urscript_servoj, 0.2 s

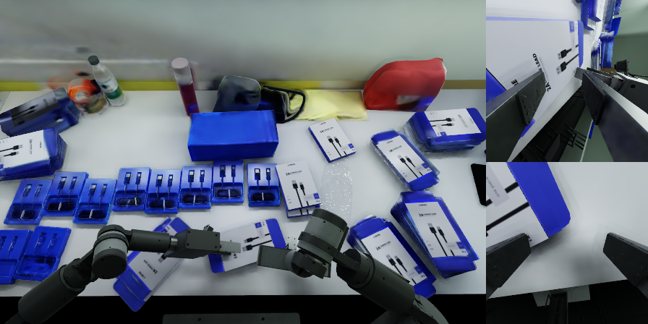R joints 145 -94 34 81 -145 110 70, 361 -164 37, 17 -3 -99, -17 -99 0, 86. L joints -112 -87 142 -91 -56 56 -46, 384 -16 55, 0 -85 -53, -1 -53 85, 41. Camera 259 -46 800, 47 0 -89, -1 -100 0
servoj([2.5236, -1.6416, 0.5989, 1.4072, -2.5304, 1.9191, 1.2168]) # right
rq_move(0) # right
servoj([-1.9559, -1.5165, 2.4814, -1.5898, -0.9793, 0.9803, -0.7986]) # left
rq_move(134) # left

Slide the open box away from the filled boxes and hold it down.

servoj([2.5150, -1.6467, 0.5976, 1.4208, -2.5375, 1.9318, 1.2422]) # right
servoj([-1.9649, -1.5182, 2.4783, -1.5766, -1.0015, 0.9886, -0.7750]) # left
rq_move(136) # left
